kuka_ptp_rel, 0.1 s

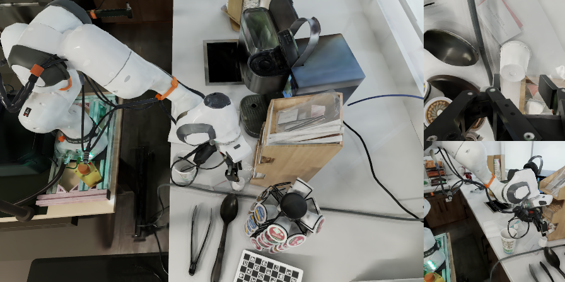R joints -23 15 2 -122 -26 153 19, 595 -249 85, 22 -29 -93, 34 92 -20, 49. Camera 473 -572 1002, 4 45 -89, 100 -8 0

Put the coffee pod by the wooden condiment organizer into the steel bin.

PTP_REL {A1 -2.91, A2 1.27, A3 2.33, A4 1.28, A5 5.11, A6 -1.04, A7 -6.74}
GRIP(54.8)
